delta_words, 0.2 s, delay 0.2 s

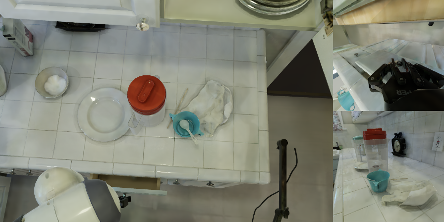R -164 1301 2, 57 80 19, -82 57 5, 32. Camera 1378, 0 96 27, 100 0 0

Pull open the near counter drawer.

R left 5 up 3 near 53 tipnear 5 cw 4 tipleft 1 close 32
